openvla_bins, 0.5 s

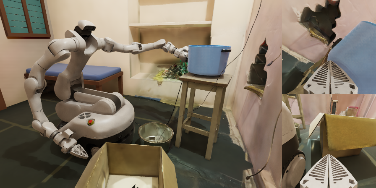R -358 407 975, 85 51 -14, -30 24 -92, 0. L 500 -262 1320, 72 57 -39, -21 -36 -91, 0. Camera 899, 0 -94 -34

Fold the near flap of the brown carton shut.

126 133 135 125 126 130 0 128 128 128 128 128 128 0
